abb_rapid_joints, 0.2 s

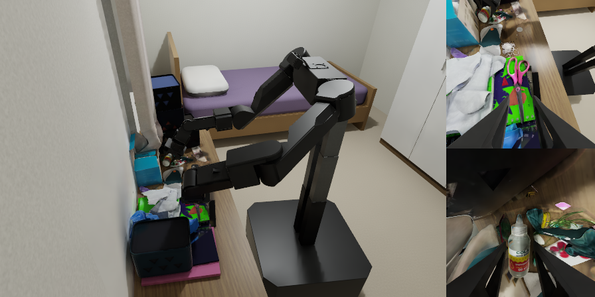R joints -50 -7 -2 -35 -110 -51 -36, 643 -152 29, 46 -22 -86, -84 21 -50, 45. L joints 73 -38 -92 47 17 -72 25, 507 251 123, -6 -66 -75, -100 7 2, 40. Camera 496 1074 904, -9 -82 -56, -99 11 0
T_ROB_R: MoveAbsJ [-49.8,-7.2,-1.7,-35.5,-110.1,-51.3,-36.4], vmax, fine, tool0;
T_ROB_R: g_MoveTo 45.3;
T_ROB_L: MoveAbsJ [73.0,-37.9,-92.4,46.6,16.9,-71.8,24.9], vmax, fine, tool0;
T_ROB_L: g_MoveTo 39.7;

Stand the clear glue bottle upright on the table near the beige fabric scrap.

T_ROB_R: g_MoveTo 24.2;
T_ROB_L: g_MoveTo 40.9;
